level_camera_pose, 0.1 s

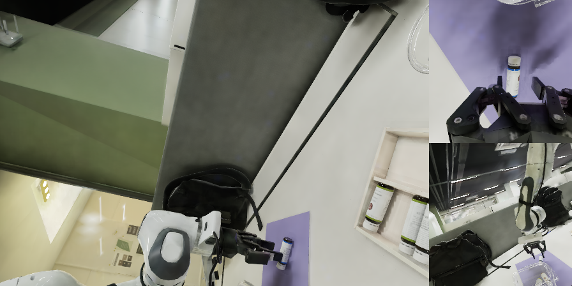R -502 310 470, 0 100 0, -43 0 90, 50. Camera 350, -45 13 88, 28 96 0
R375578368500600500457500590050

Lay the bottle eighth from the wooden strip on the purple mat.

R374560367500600500456500590050
